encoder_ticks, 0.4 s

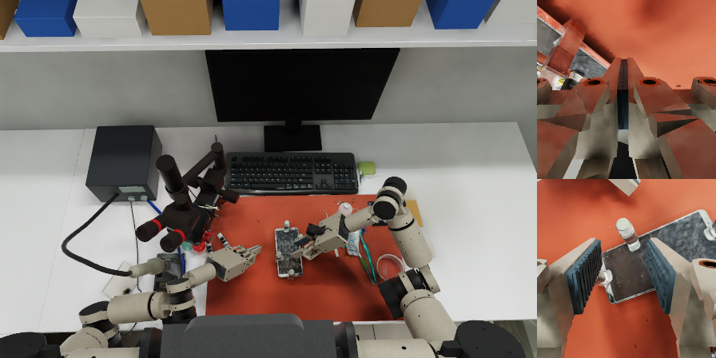R joints 144 -92 62 79 -121 103 -19, 329 -128 113, -6 61 -79, 92 -27 -28, 32. L joints 54 95 -12 -100 -7 69 120, 347 -9 50, 46 -60 -66, 57 77 -29, 0. Camera 7 -23 1190, 45 -2 -89, -3 -100 1
3685,999,2751,2943,677,3216,1835,32,2661,3129,1915,912,1963,2833,3409,0

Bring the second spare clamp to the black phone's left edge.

3702,981,2771,2919,672,3235,1974,32,2598,3127,1952,915,1942,2886,3482,0
